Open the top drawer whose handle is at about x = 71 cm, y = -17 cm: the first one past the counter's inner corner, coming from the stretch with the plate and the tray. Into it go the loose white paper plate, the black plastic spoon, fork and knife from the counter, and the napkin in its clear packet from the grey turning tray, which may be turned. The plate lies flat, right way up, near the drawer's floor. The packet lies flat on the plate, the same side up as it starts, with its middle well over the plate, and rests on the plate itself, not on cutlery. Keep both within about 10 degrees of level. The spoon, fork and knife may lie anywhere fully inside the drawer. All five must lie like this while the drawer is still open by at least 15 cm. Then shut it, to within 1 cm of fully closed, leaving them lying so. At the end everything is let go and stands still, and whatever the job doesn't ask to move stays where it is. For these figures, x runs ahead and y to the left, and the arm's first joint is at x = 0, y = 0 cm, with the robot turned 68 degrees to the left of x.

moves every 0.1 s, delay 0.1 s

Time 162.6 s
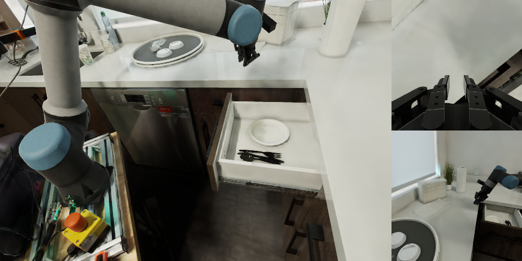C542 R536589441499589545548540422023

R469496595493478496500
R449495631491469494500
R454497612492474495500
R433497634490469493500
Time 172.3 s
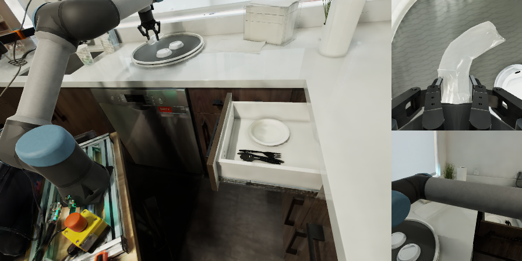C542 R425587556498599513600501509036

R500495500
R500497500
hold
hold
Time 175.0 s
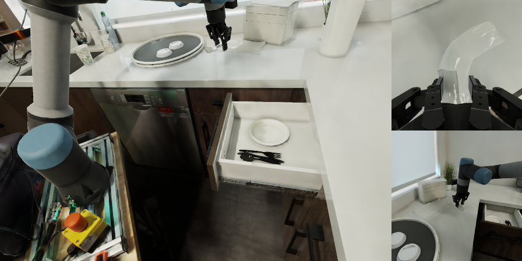C542 R520584470509599507559500419036

R539509370500534500490
R527508400500526500490
R523510381500531500490
R517512373500534500490
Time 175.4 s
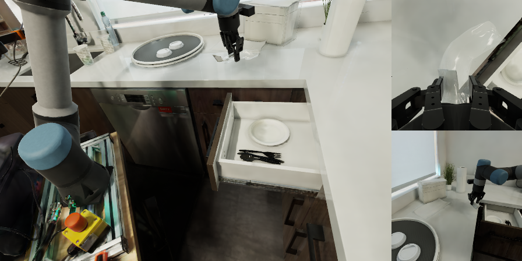C542 R529586443511599505537501407036

R511510397500527501490
R506511398499528501490
R501510411499524501490
R499509428499520500490
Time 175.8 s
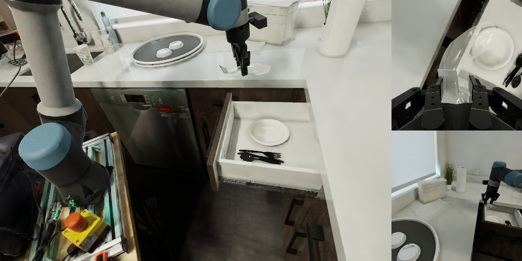C542 R532588416512599502513501401036

R498507449500514500490
R498505468500509500490
R499503482500505500490
R499502490
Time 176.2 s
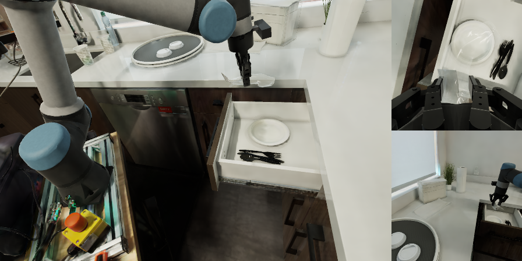C542 R531589403512599501500501400036

R500502495
R500501497
R500501498
hold
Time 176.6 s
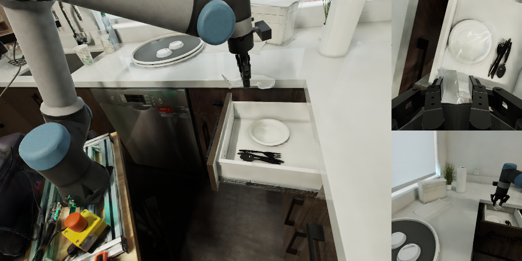C542 R531590401512599500498501400036

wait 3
R509513498
R528545493
R549589485500500499490
R563628476500501498490
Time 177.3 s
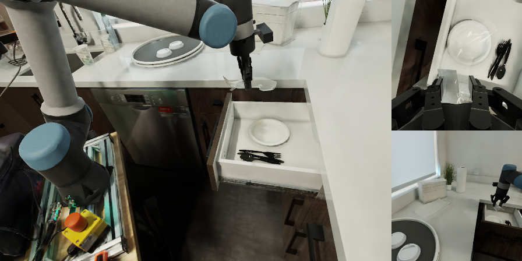C542 R533593400512599500498500400036

R553612479
R548619476
R535600479
R524574484
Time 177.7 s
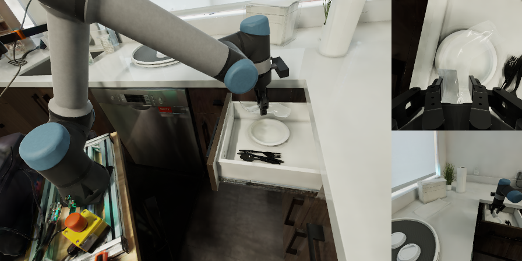C542 R546621395513599500497500400036

R515549490
R508528495
R504515498
R502508500
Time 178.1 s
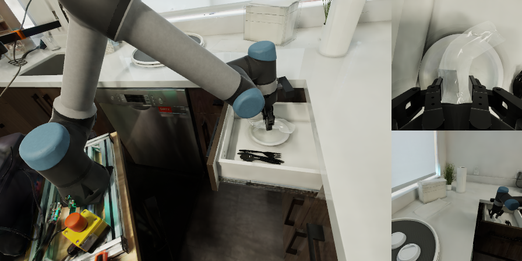C542 R551634391514599500497500400036

R501505500
R501503501
hold
hold
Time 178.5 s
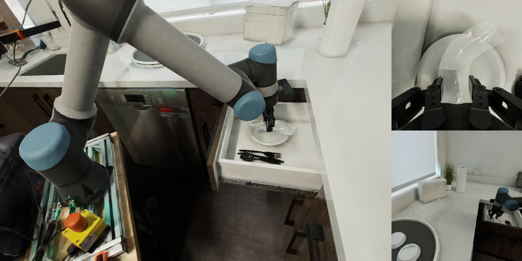C542 R551636391514599500497500400036

hold
hold
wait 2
R499499500500500500525
R499499500500500500525
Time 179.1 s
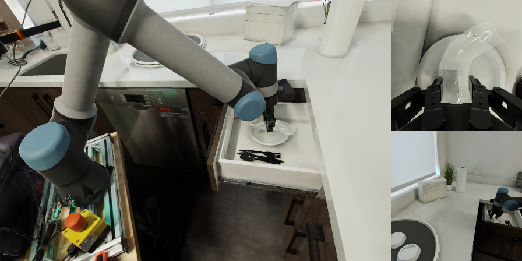C542 R551636391514599500497500400036

R499499500500500500525
R499499500500500500525
R499499500500500500525
R500499500500500500511
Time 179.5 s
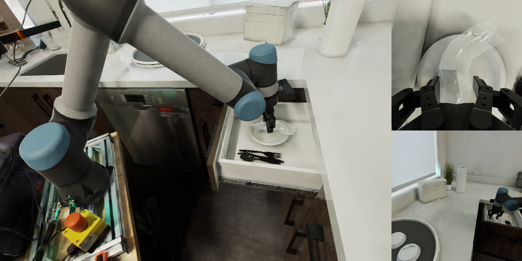C542 R551636391513599500497500400056

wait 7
R500496500
R500492500
R500486500
R500481500
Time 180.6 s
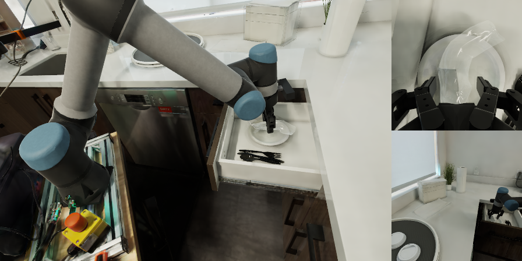C542 R551635391513599500497500400061

R501478500
R501478500
R501483500
R501489500
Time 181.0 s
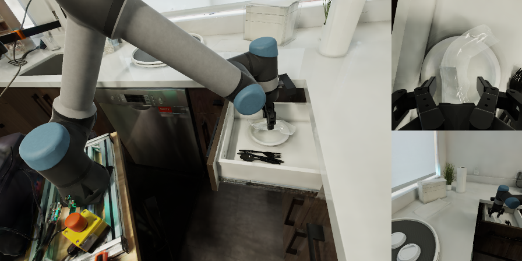C542 R551631391513599500497500400061

R501494500
R501497500
hold
hold
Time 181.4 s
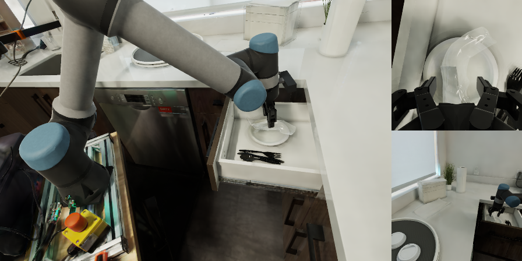C542 R551628391513599500497500400061

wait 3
R496498502499501499500
R486492508498503495500
R469481516497505490500
R449470524497508483500
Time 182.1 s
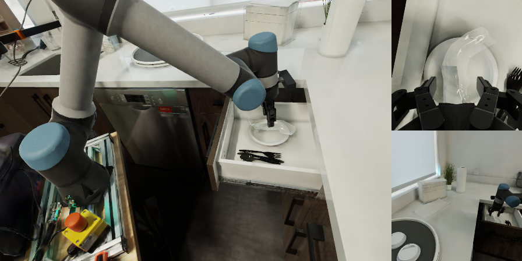C542 R550628392515599499496500400061

R428459530498511477500
R409450531499514472500
R393444528502516469500
R413455519502512475500
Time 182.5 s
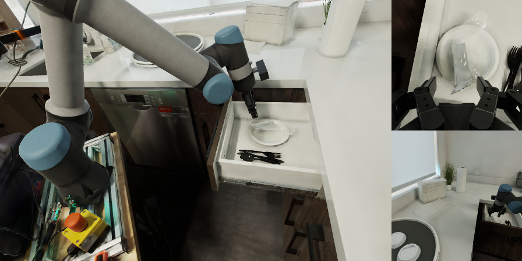C542 R536619399531595495488499401061

R407455513505513474500
R405457506508512475500
R402458500510512475500
R408462496510511477500
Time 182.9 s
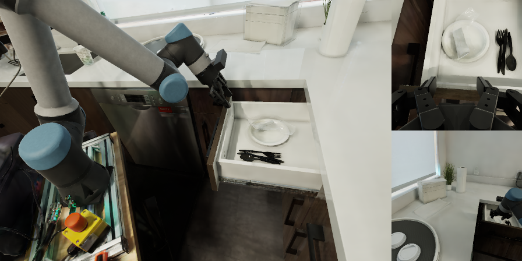C542 R513607403551586493477506403061

R426471494509509482500
R449481494506506488500
R469490495504504493500
R483495497502502496500
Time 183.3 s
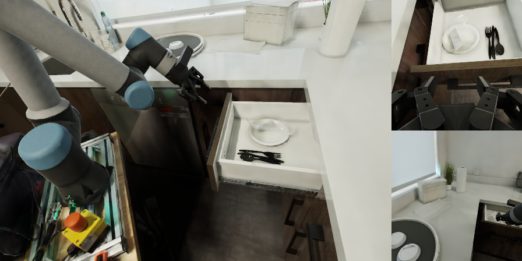C542 R495599403564577495472517406061

R491499498
R495500499
R497501500
hold
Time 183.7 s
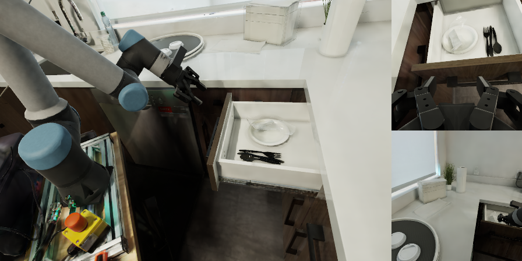C542 R492598402566575495471519406061

hold
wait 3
R504507498499500500500
R511522492495500499500
R519543483491500499500
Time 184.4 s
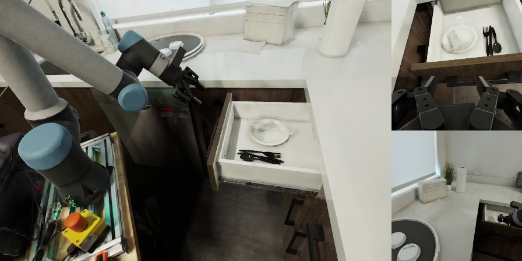C542 R492599402566575495471519406061

R524564472486500498500
R523578464483500498500
R518580460483500498500
R511567465486500499500
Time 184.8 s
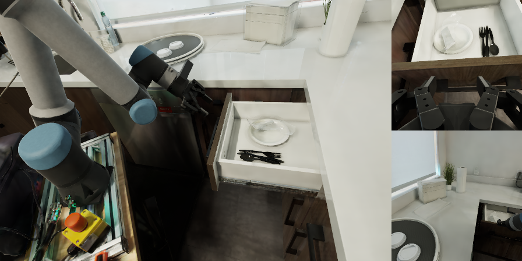C542 R497612397567573488472510405061

R506547474490500499500
R502529483494501500500
R501516490497501500500
R501508494
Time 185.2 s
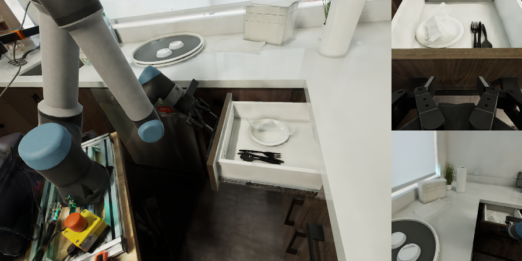C542 R499624390568571481472501404061

R501504496
R501502497
R501501498
hold
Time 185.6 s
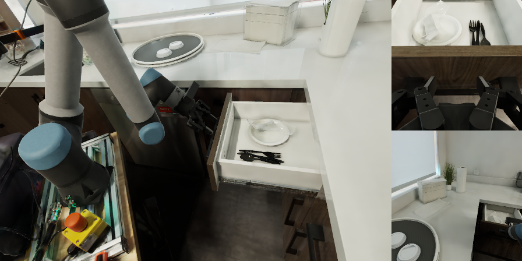C542 R499626389568571480471500404061

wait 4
R505499499
R511499498
R511499498
R515500497
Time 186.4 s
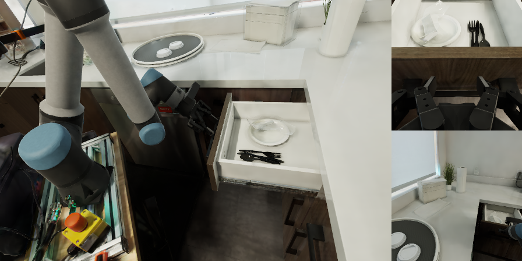C542 R500626389567571480471500404061

R518500496
R515500496
R517500495
R519500495
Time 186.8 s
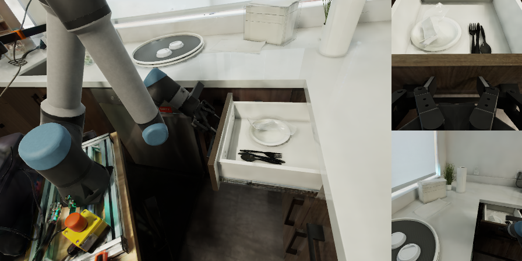C542 R504626388567571480471500404061

R521501494
R523501494
R524501493
R525501493
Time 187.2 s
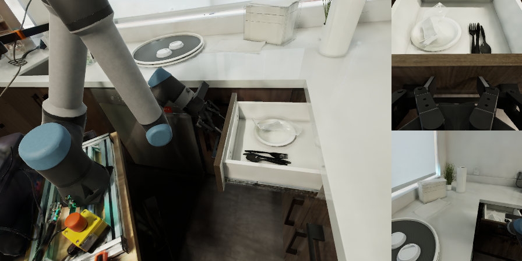C542 R508626386568571480471500404061

R525500493
R523500494
R523500494
R523501494
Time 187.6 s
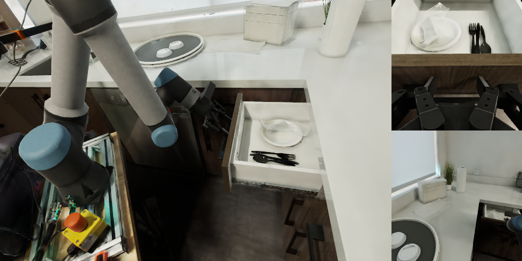C542 R514626385567571480471500404061

R524501493
R524501493
R524501493
R524501493
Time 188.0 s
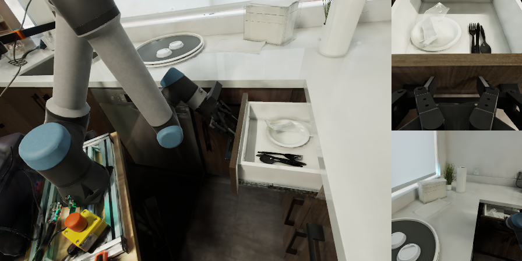C542 R519626383568571480471500404061

R525500493
R523500494
R523501494
R523501494
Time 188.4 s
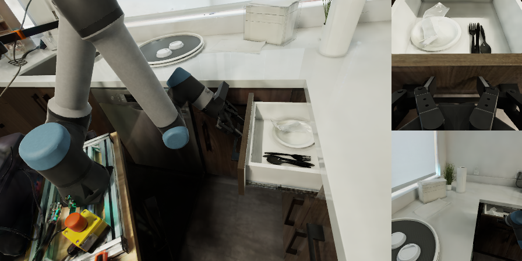C542 R525626382567571480471500404061

R524501493
R524501493
R524501493
R524501493
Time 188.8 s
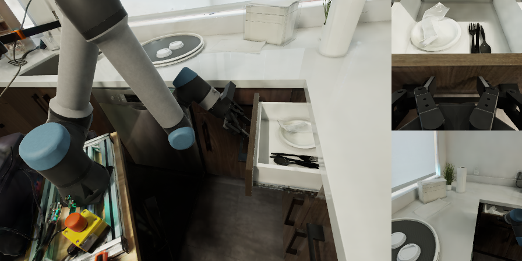C542 R530626380568571480471500404061

R525501493
R523501494
R523501493
R523501493
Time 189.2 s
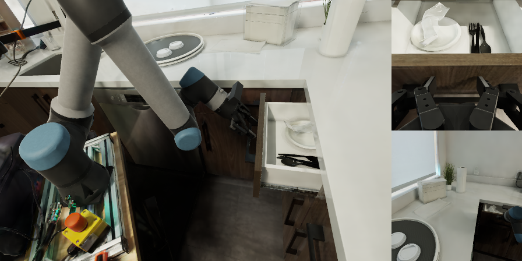C542 R536626378568571480471500404061

R523501493
R524501493
R524501493
R525501493
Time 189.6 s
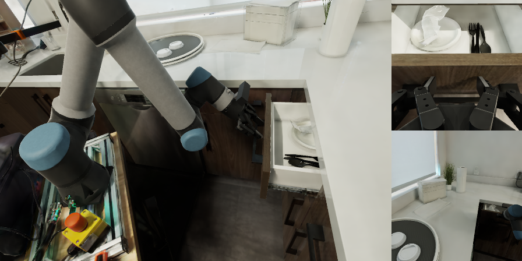C542 R541626377568571480471500404061

R525501493
R523501493
R523501493
R523501493
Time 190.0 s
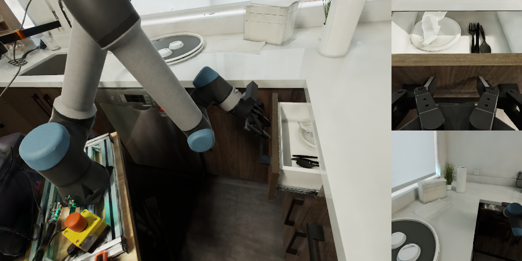C542 R547626375568571480471500404061

R523501493
R524501493
R524501493
R524501493
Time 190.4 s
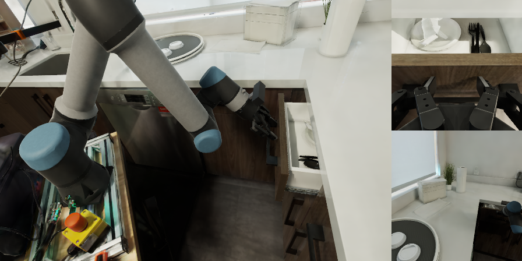C542 R552626373568571480471500404061

R524501493
R523501493
R523501493
R523501493
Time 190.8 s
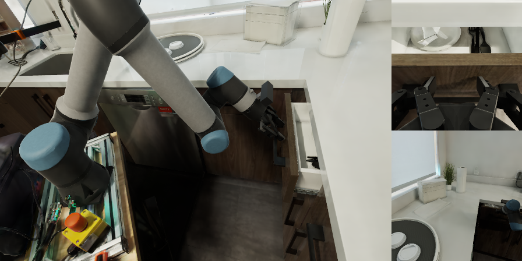C542 R558626372568571480471500404061

R522501493
R521501494
R520501494
R518501494
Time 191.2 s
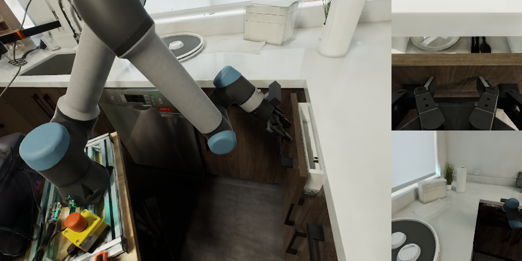C542 R563626370568571480471500404061

R517501495
R515501495
R514501496
R513501496
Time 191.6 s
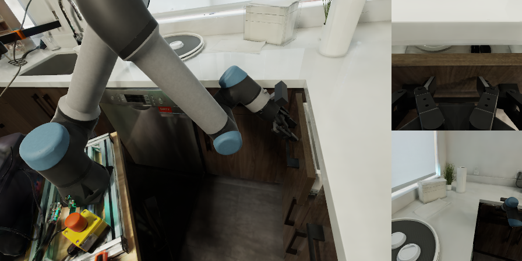C542 R567626369568571480471500404061

R512501496
R510501497
R509501497
R508501497
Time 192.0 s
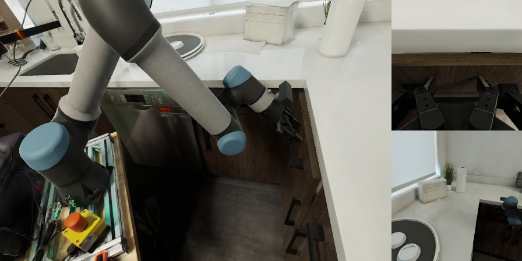C542 R570626368568571480471500404061

R508501497
R507501497
R507501498
R506501498
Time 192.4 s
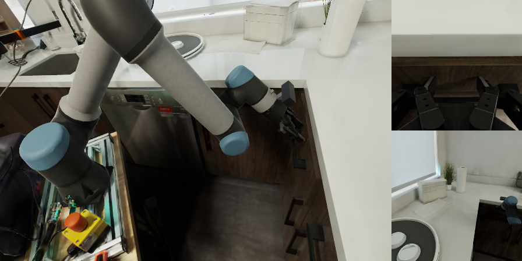C542 R571626368568571480471500404061

R505501498
R505501498
R505501498
R504501498
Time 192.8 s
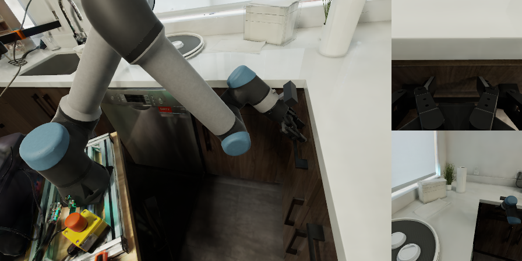C542 R573626367567571480471500404061

R504501498
R504501498
R505501498
R505501498
